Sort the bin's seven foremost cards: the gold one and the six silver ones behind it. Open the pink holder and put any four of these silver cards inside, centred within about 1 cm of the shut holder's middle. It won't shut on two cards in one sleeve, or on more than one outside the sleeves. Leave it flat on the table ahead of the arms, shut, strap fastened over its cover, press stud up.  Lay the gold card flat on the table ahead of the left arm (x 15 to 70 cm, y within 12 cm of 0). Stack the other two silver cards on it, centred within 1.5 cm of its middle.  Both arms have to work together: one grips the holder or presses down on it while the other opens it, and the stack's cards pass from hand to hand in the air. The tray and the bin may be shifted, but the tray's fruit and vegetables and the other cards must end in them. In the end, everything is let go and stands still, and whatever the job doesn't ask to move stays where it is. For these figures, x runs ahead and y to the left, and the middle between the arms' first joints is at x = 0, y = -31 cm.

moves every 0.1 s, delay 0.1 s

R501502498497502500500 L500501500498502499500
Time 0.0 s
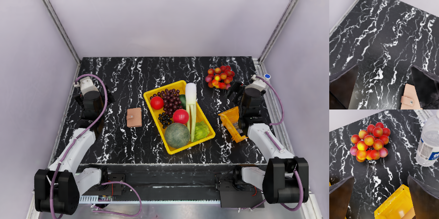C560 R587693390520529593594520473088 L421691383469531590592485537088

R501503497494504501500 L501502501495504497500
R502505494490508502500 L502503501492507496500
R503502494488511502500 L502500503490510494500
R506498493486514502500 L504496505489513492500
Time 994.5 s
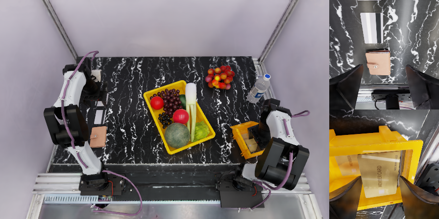C560 R605723333526596490525483405059 L418707379502598518600498501071

R502492503496500497500
R502492503496501496500
R502492503495501496500
R503493502495501496500
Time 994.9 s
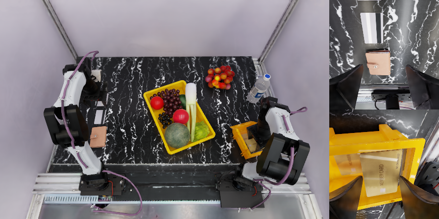C560 R604723334527595486526479406059 L418707379502598518600498501071

R503493501497501497500
R503494500498501497500
R503494500
R503494501
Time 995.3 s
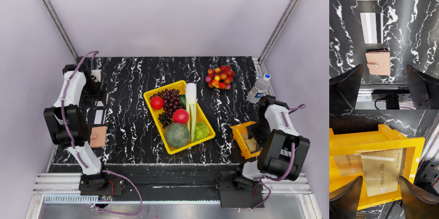C560 R604723334528594482526475407059 L418707379502598518600498501071

R503494501
R502496501
R501498500
hold
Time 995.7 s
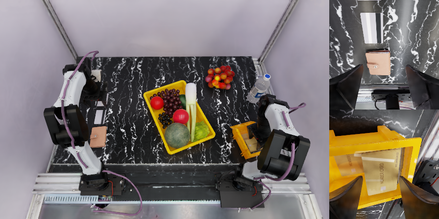C560 R605721334529594482525474407059 L418707379502598518600498501071

hold
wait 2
R501499501
R501498501
R501498500
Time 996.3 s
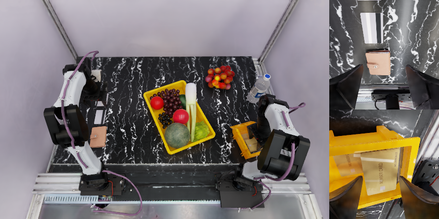C560 R605721334530594482524474407059 L418707379502598518600498501071

R501499498
R501500497499500500493
R501501496499500500493
R501501495499500500492
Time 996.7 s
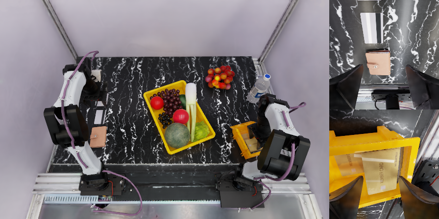C560 R605721334530594482524474407056 L418707379502598518600498501071

R501501495
R501501494499500500494
R501501494
R501501493499500500494
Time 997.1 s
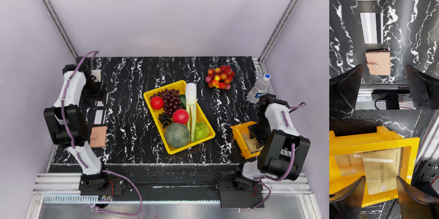C560 R605721334530594482524474407048 L418707379502598518600498501071

R501502492
R501502492
R501502492
R501502492
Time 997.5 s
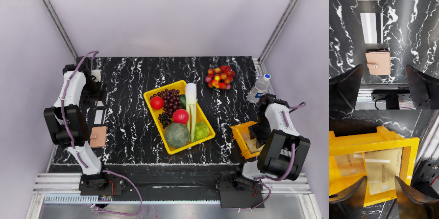C560 R605721334530594482524474407044 L418707379502598518600498501071

R501502492
R500502493
R500502494
R500501497
hold
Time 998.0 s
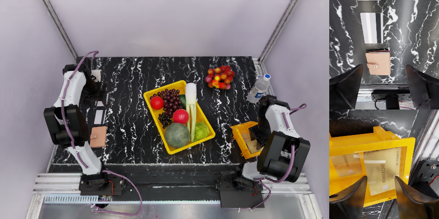C560 R605721333530593481524474406044 L418707379502598518600498501071

hold
hold
R498498506
R496496513
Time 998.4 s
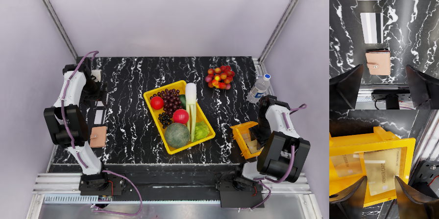C560 R606721333530593481524474407044 L418707379502598518600498501071

R494497525501499501492
R493498535504499502492
R492501544507500501490
R491504546510502502494
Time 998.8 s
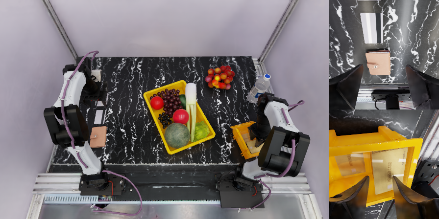C560 R605721336530593480526472408037 L418707379502598518600498501071

R492510544513503503495
R492515540516503504500
R493520539518503505500
R493524542520503505500
